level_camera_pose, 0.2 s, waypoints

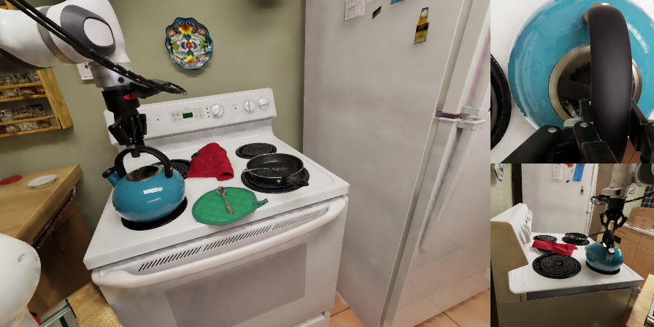R -311 202 567, 1 100 -2, -7 -2 -100, 30. Camera 394, -4 43 90, 100 9 0
R422551392501600498493498400030

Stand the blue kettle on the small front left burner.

R421550391499600500494500400000
